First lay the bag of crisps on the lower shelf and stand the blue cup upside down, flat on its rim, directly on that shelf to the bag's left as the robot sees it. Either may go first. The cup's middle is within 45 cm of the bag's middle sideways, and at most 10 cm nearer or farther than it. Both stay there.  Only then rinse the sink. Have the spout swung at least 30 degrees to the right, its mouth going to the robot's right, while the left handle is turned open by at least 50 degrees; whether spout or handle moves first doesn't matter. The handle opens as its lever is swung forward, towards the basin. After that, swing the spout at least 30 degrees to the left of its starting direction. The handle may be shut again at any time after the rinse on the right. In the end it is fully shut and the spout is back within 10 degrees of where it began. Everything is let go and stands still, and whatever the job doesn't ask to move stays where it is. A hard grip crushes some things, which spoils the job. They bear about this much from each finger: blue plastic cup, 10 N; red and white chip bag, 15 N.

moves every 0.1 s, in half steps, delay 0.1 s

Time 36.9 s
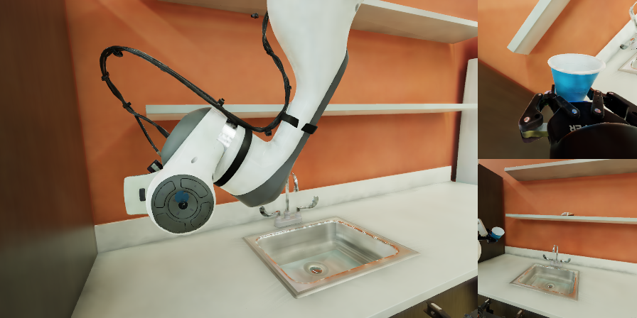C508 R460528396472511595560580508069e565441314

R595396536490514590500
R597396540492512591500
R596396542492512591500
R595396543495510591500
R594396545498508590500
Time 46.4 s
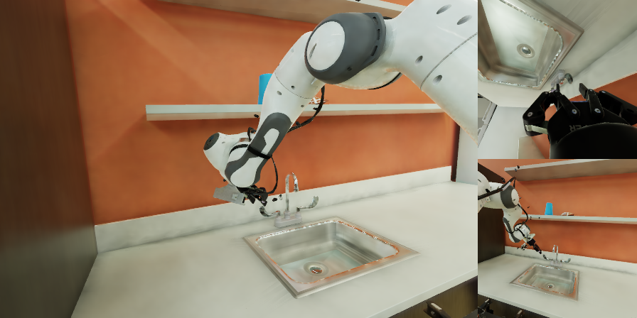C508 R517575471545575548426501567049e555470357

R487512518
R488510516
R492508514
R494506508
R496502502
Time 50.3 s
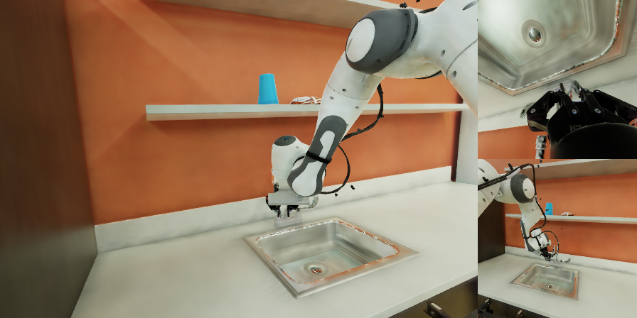C508 R541589473505589545400501508031e580465363

R519492484496488502500
R510480477496494502500
R502470467
R505438446
R508410426
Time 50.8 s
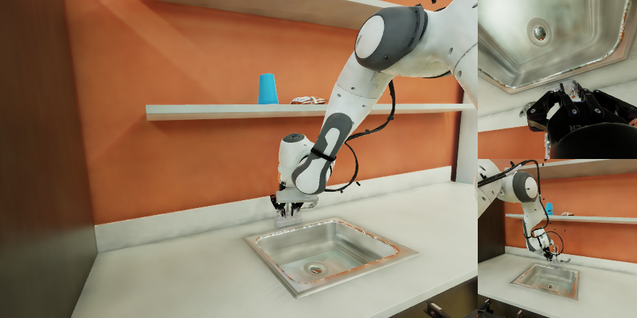C508 R544587473501590543400500502031e585462361

R527390413497490500518
R546378405497482498518
R569394417495480496515
R583414429496478495506
R569438457496480495500
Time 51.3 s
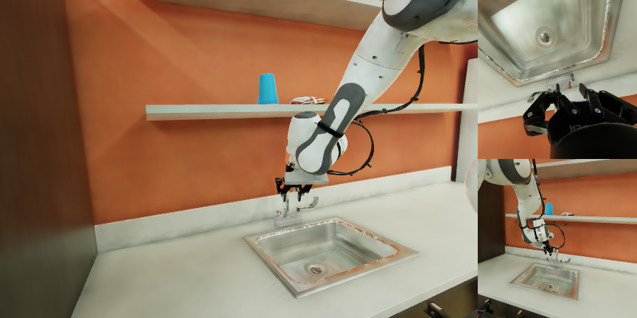C508 R549570465496590543400498495049e590451350

R553456479496482495500
R520470517495484496500
R498480546497486498500
R485486564497490498500
R478496576497494500500
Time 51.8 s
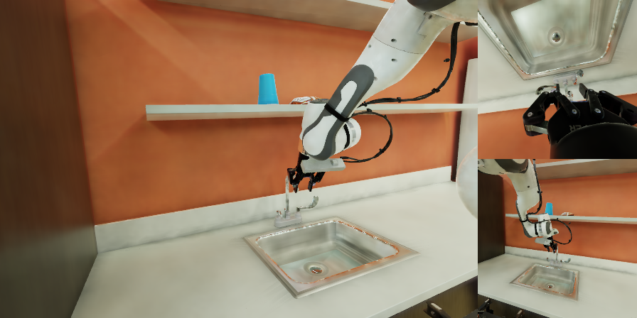C508 R557561466495591541401501485049e595448345

R478504566
R478510553
R487508538497494500500
R498506526498490499500
R516500525500480500482
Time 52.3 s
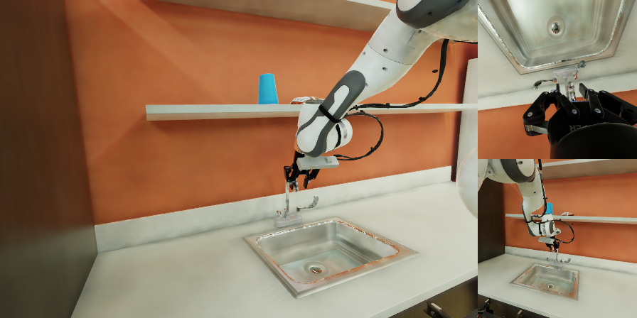C508 R556562475493591541402500483049e597452351

R531498525500472500482
R543498532502464501486
R549498541505460504495
R549498549506460505500
R542498554507462508500
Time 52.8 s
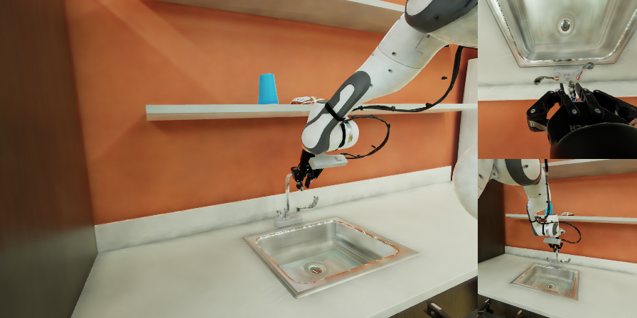C508 R562562478487591540406502465031e602454353

R529498549507470508500
R515496541505476506500
R501496528502486507500
R493496520501492506500
R489496514499494504500
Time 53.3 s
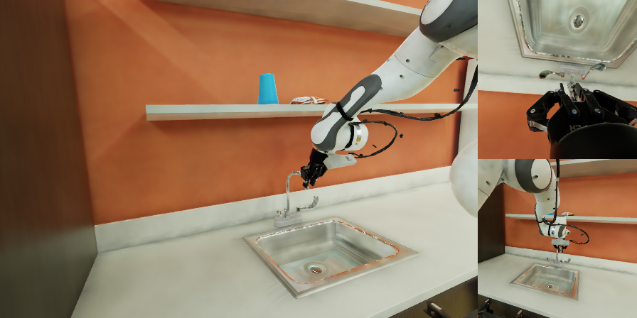C508 R569562484479589540413502451031e611459356

R487496510499496504500
R488496509
R491494508
R497492508
R502494504
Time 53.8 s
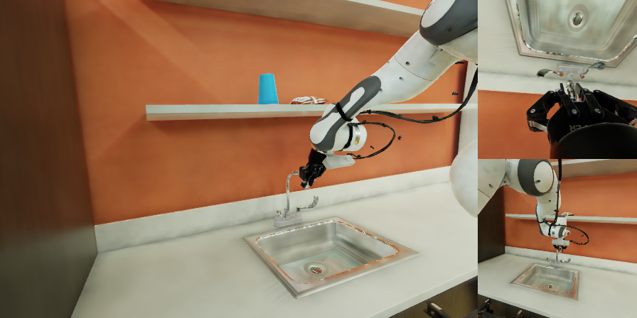C508 R567562485477589540414500449031e612460357

R503496502
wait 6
R498502493498504499500
R494502488498508499500
R480502473495520496500
R468502459494532495500
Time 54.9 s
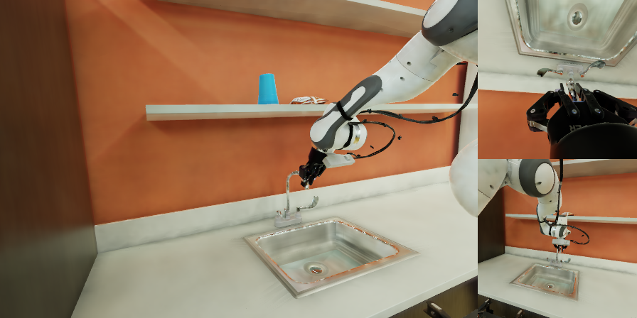C508 R567562485476589539413499450031e612460357

R455498449493544492500
R447492443494552491500
R435488447498554493500
R429484452499556494500
R429484465504556498500
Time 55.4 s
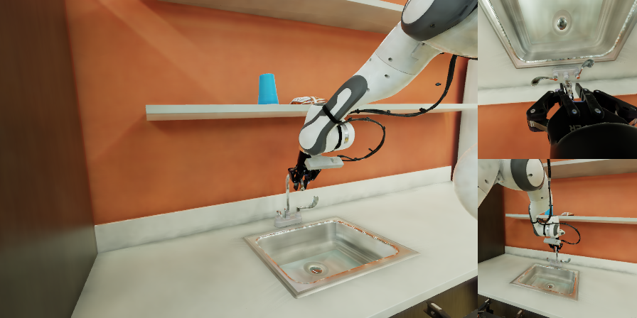C508 R556564478490592538403499476031e599456355

R431484476507556498500
R434484491508554499500
R437484501511554498500
R446482512511548498500
R451484519512544497500
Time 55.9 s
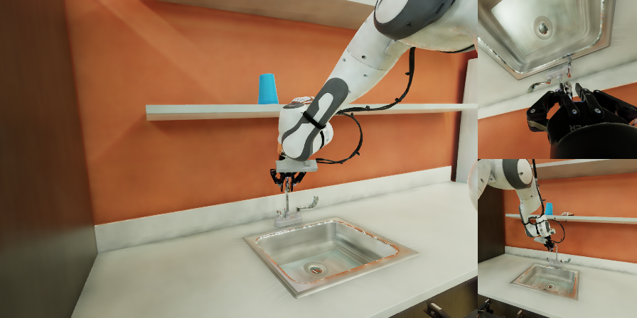C508 R542564476503591542400500507031e586455354

R464486521511534498500
R470490523510526500500
R487494518507512500500
R499494512504504501500
R516494505502492501500
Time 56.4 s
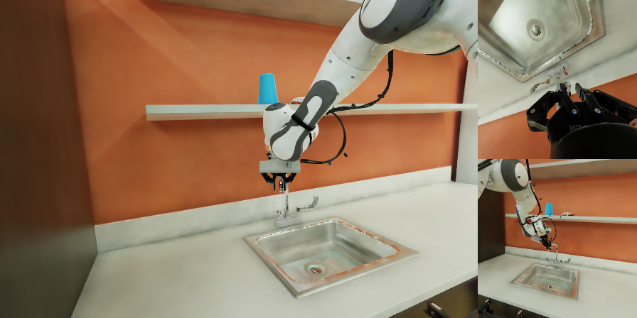C508 R538563477510590543402501520031e581455354

R530496497499482502500
R546496492496470502500
R555496483494464505500
R563494479494462505500
R572492481495462504500
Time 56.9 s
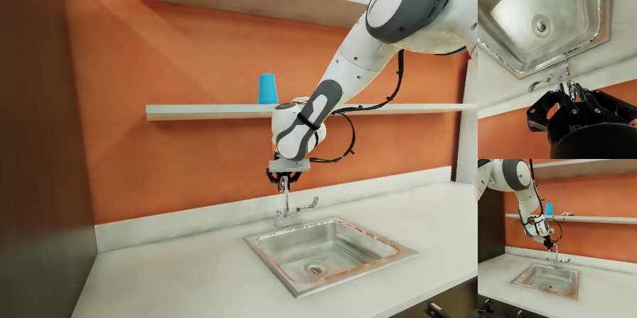C508 R544563477502591541400501503031e586455354

R569490484498466503500
R561488488500470503500
R544488491503478502500
R530488490503484502500
R518488476503490502500
